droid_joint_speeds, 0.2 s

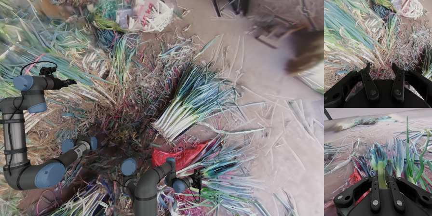R joints -160 -115 -131 26 92 3, 90 -875 281, 29 -70 -65, -94 -33 -7, 23. L joints -67 -71 -97 -80 84 -10, 464 287 624, 38 4 -93, 49 -86 16, 68. Camera 309 -455 1489, 20 7 -98, 29 -96 -1

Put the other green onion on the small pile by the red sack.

[-0.03, -0.43, -0.01, 0.27, 0.05, -0.04, 0.75, 0.00, 0.00, 0.00, 0.00, 0.00, 0.00, 0.22]
